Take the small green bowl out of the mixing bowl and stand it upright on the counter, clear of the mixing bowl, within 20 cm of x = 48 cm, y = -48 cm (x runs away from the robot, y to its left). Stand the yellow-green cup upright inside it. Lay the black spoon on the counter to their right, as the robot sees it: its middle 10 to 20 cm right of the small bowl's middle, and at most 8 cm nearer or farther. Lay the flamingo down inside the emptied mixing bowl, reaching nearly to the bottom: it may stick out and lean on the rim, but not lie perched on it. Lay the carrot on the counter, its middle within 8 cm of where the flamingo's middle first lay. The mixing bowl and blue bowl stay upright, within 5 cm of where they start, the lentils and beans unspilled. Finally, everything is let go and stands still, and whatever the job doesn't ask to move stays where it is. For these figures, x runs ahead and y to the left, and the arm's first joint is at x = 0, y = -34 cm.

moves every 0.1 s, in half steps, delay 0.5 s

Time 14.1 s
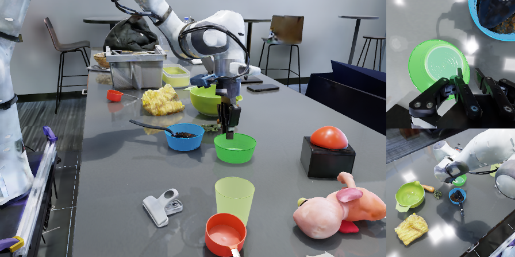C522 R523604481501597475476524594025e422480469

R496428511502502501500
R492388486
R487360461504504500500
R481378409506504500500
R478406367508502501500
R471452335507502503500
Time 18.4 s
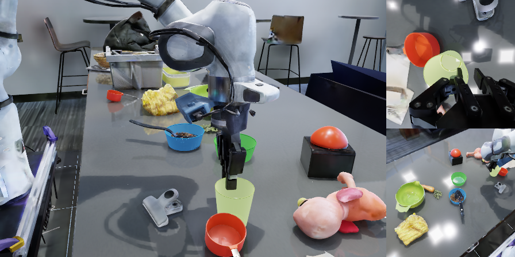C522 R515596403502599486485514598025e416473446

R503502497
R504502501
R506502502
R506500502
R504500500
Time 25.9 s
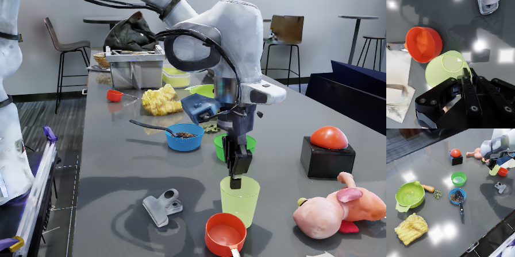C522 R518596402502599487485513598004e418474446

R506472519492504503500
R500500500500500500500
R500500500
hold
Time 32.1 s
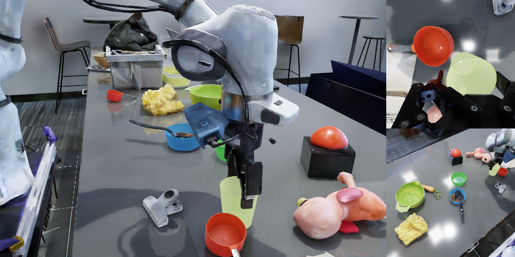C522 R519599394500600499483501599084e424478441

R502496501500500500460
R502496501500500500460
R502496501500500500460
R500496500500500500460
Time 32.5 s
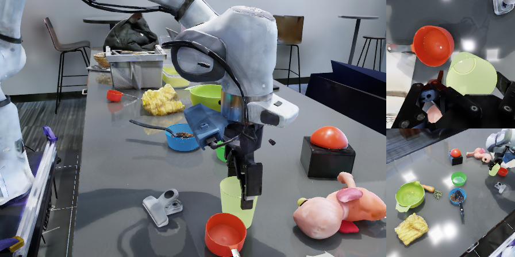C522 R519599394500600499483501599084e424478441

R500496500500500500460
hold
hold
hold
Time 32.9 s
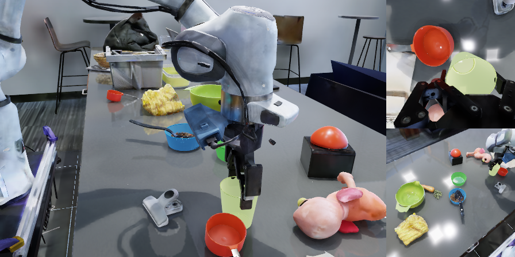C522 R519599394500600500483500599075e424478441

hold
R500478500
R500460500
R500430511
R496408522
R494406545
R494416562498502506490
R492448550497504507490
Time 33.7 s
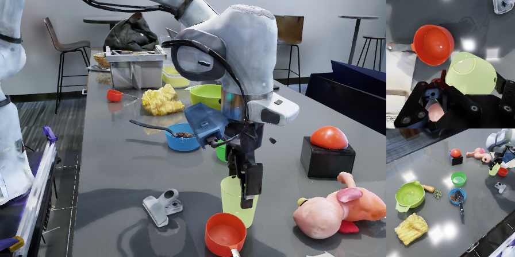C522 R520598394501600499483501599075e423478441

R488476532495504507490
R486498510495504509490
R482506495495504509490
R481508493495506509490
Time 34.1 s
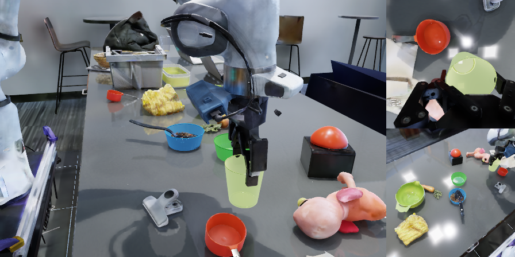C522 R521586398503600502482499598075e419475442

R483508494495506509490
R487506495495504507490
R493506497
R496504499
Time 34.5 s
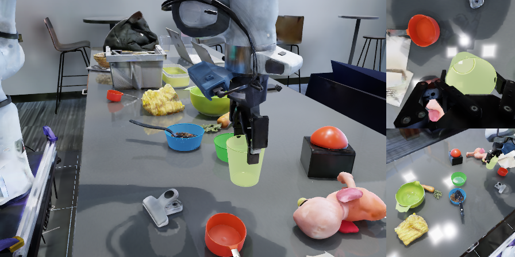C522 R522580404504600502481498598075e415473444

hold
hold
hold
hold
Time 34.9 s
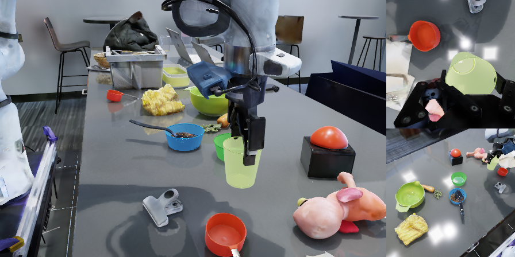C522 R520581403501600500483500599075e415473444

hold
hold
R505500538500502500490
R509500576500506500490
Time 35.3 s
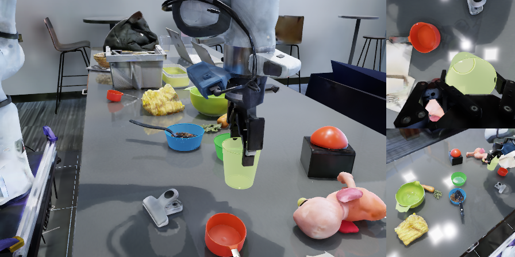C522 R520581403500600500483500599075e416473444

R514500625500508500490
R515498658501510498490
R513496674501510498490
R510492675501512496490
R510490671500512496490
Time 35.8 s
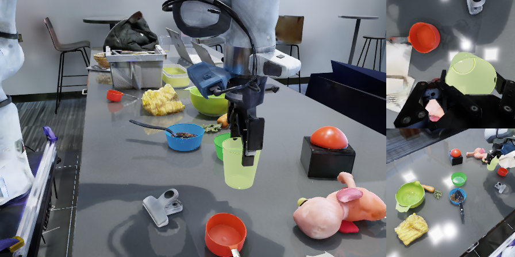C522 R520581405499600500484500599075e416473445

R510492664500512496490
R512504654500512496490
R513516646501512496490
R513536612501512496490
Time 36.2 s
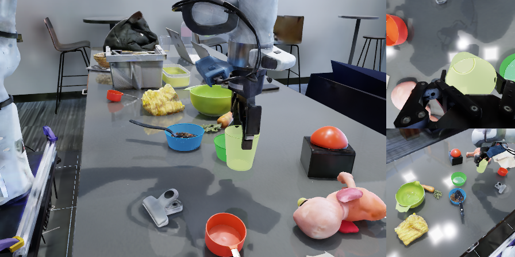C522 R524583428498600500489500599075e416472450

R515554583500510496490
R517564545500508496490
R517566524501506496490
R514556509501506496490
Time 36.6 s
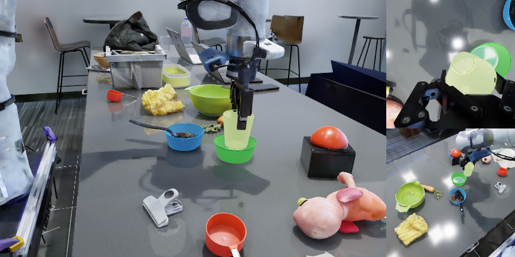C522 R525583454498600500494500600075e415472455

R511546504501504496490
R509534505504504495490
R508526507504502495490
R508516507504502495490
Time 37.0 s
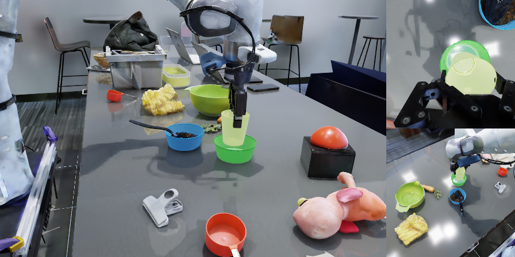C522 R525589468498600499499501600075e417474459

R507508509504502495490
R507504509504502495490
R505502508506502496490
R505502508506502496490
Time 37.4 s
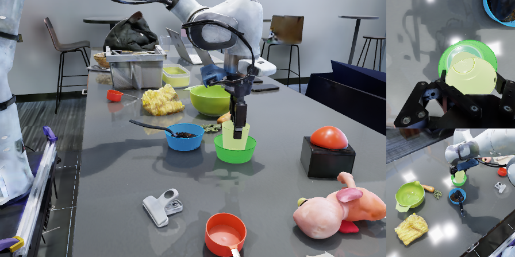C522 R526596467498600498500502600075e421476460

R505502508506502496490
R503502508
R502500507
hold
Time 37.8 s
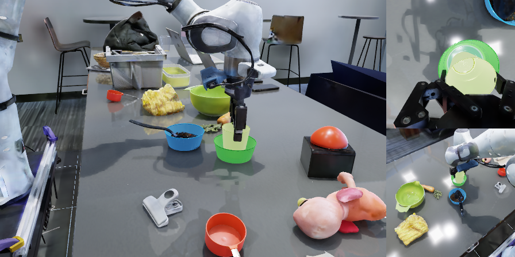C522 R526598467498600498500502600075e421477461

hold
hold
hold
hold
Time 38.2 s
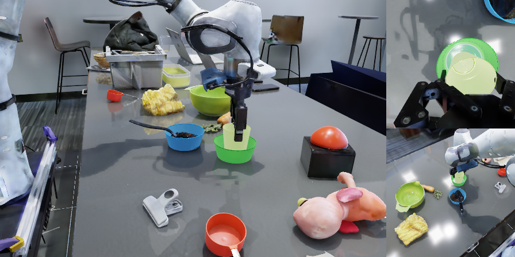C522 R527598468500600499501501600075e421477460

hold
hold
hold
hold
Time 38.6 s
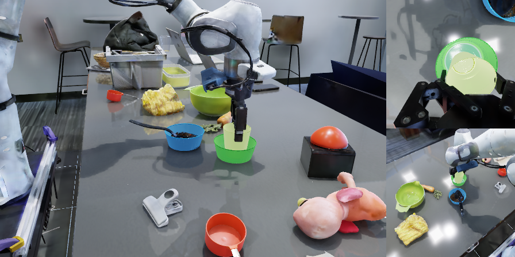C522 R527598468500600500502500600075e421477460

hold
R496498499499498502514
R496498499499498502509
R498498499499498502509
R498500499
R496500499
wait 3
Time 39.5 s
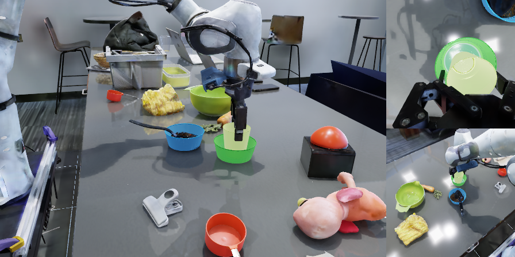C522 R527598469500600500501500600082e421477460

hold
hold
hold
hold
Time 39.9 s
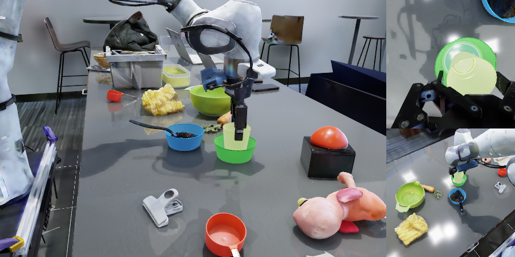C522 R527598469500600500501500600084e421477460

R503462499
R501428498
R465402512499508504500
R429390524499518508500
R379416542498524510500
R342448555496526509500
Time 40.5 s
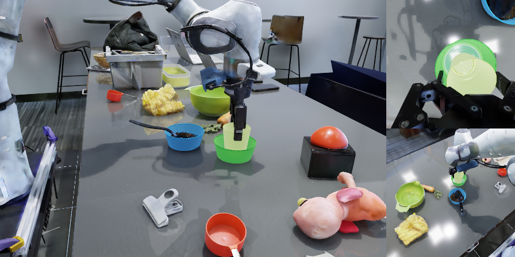C522 R526598469499600500501500600084e421476460

R314480562495524509500
R299498562495524509500
R299502560495524507500
R306502554496526505500
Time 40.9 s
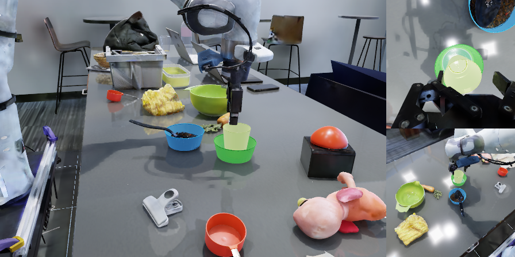C522 R521585471496600503504498600084e414472458

R343522541495524502500
R378544528496522500500
R430542514497516497500
R470532506498512495500
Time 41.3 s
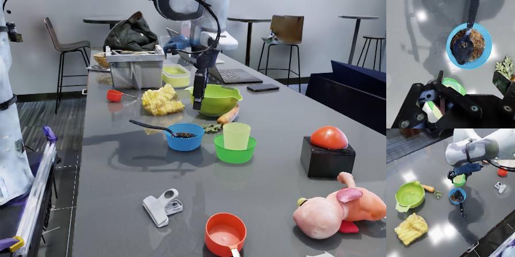C522 R496581482489599504514498599084e397465456

R498516506500510494500
R510504506500510494500
R512500507500510494500
R512498507500510494500
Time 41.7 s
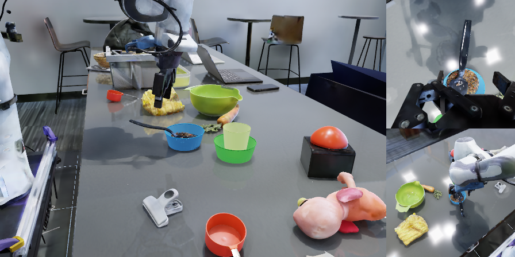C522 R472583489484599503521501598084e383462452

R509500505500506496500
R504500506
R500500504
hold
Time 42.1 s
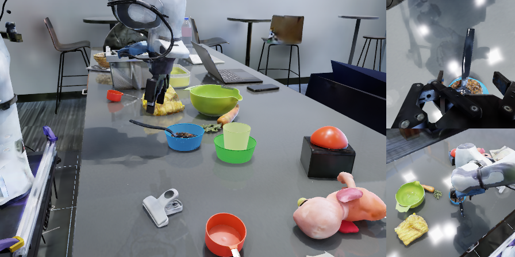C522 R469587489484599503523501597084e381461452

hold
hold
hold
hold
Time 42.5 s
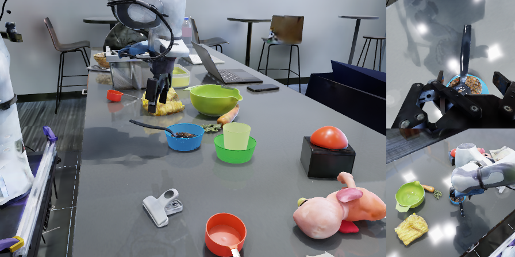C522 R470586489486599503526500597084e381461452

R499528497500500500461
R495554496500500500461
R493568497500500500464
R494574500499500502473
R497564503501500503482
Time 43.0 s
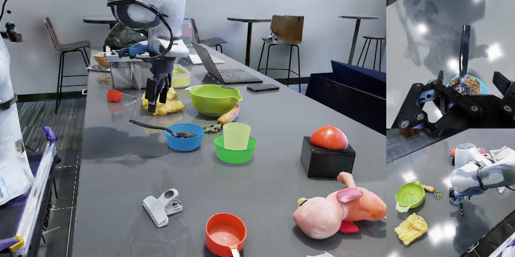C522 R470586490486599503526501596084e381461452

R500554504501500503491
R502542507
R502534507
R502524507
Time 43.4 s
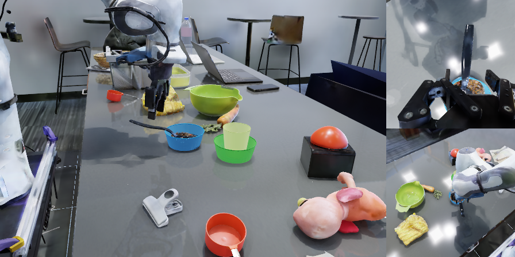C522 R469593489488599503527501596054e383462453

R504516506
R504510506
R504508506
R504508506
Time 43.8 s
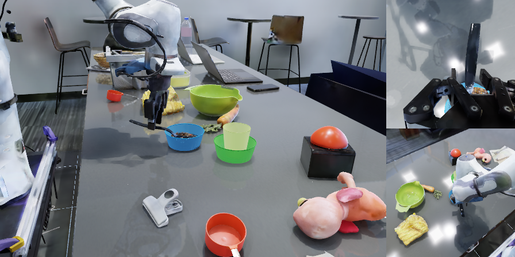C522 R468599489488599502527501596044e386462454

R504508506
R505508504
R505506504
R506504502
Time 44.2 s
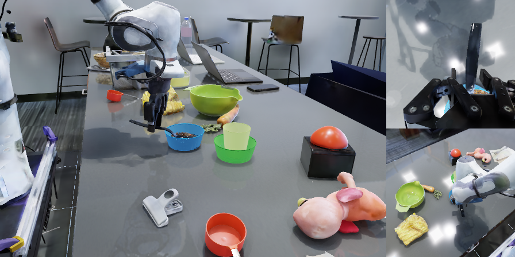C522 R468600489488599502527501596044e387462455

R506500502
R506498502
R504498500
R503498499
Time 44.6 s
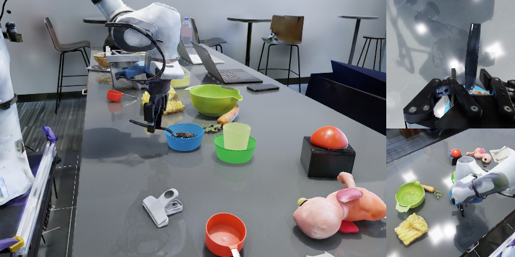C522 R468601489487599503528501596044e388462455

hold
hold
hold
hold
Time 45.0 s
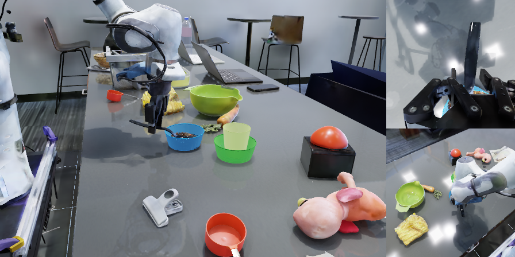C522 R468602490487599503527500596044e389463456

R499498497500500500460
R499498497500500500460
R499498497500500500460
R499498497500500500467
R499498497500500500476
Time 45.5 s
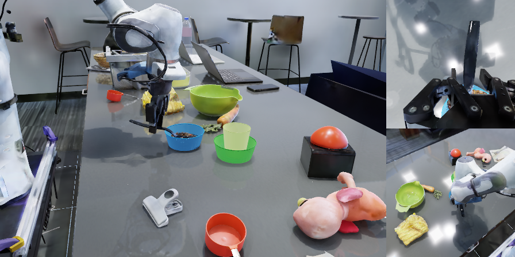C522 R469601490487599503527500596044e389463456

R499498497500500500479
R499498497500500500479
R499498497500500500479
hold
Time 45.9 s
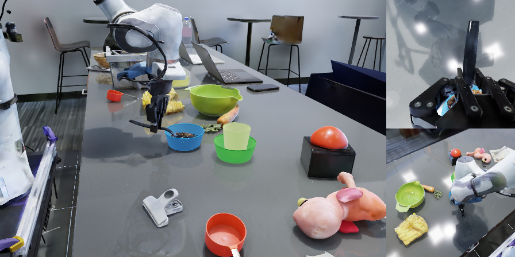C522 R469601490487599503527500596020e389463456

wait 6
R498476499
R498452499
R503408497
R509370493
R532364473
R553374452
R548420454
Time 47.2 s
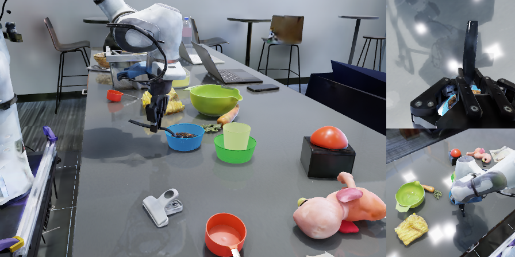C522 R468601490486599504527500596020e388463455

R533464465494498500490
R517496483493498502490
R508510495493496502490
R510512497491498501490
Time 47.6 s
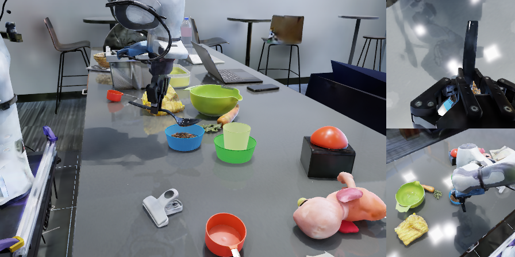C522 R470584489486599506527498596020e380461451

R510510497492498499490
R511508500494498500490
R509504504
R507502505
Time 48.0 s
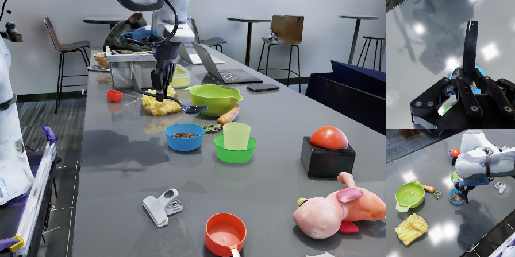C522 R474575484487599507528497596020e377461449

R503500503
hold
hold
hold
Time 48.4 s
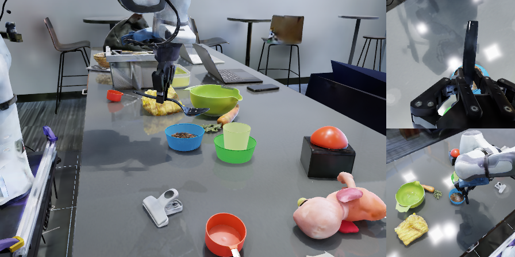C522 R474577483486599504526500597020e378461450

hold
hold
hold
R527500469500494494490
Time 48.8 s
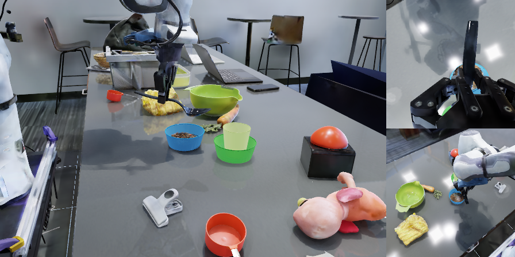C522 R475577484486599503525500597020e379461450

R555502440502486490490
R590504404501478485490
R616508375502470484490
R632512362503466482490
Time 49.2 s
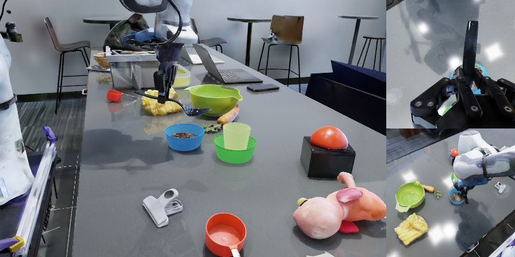C522 R475577484486599503526501596020e379461450

R639516360501464481490
R640520363501464481490
R639522365498462482490
R638538369500462483490
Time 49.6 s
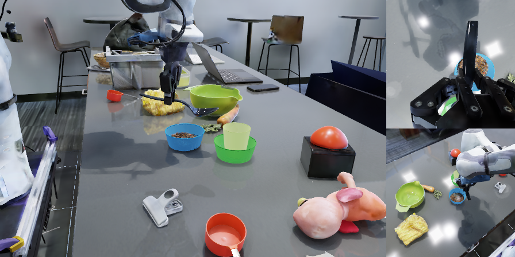C522 R482576476491600502521500598020e381461450

R638552373501462481490
R626586390503464482490
R612612402503466482490
R582626431502470484490
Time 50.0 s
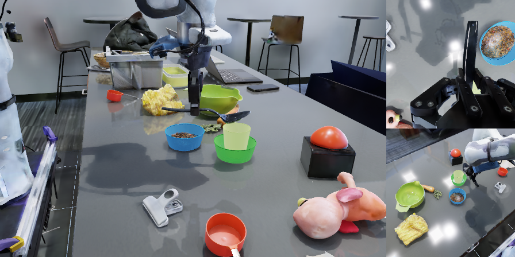C522 R500577456501600501506498600020e390463450

R558626454501472485490
R537606476502480488490
R526586488504484491490
R520560493503490493490
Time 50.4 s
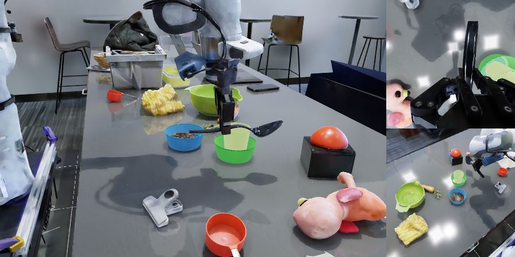C522 R517583437510599502490499599020e404467450

R516546491502494494490
R514534490502496494490
R512528490502496494490
R511520487502496494490
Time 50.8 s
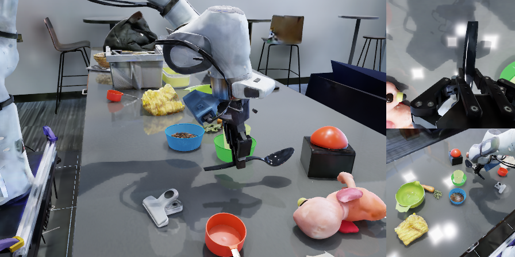C522 R524601431515599503478500598020e417473451

R509514486502498494490
R509510486504498495490
R509506488504498495490
R509506488504496495490
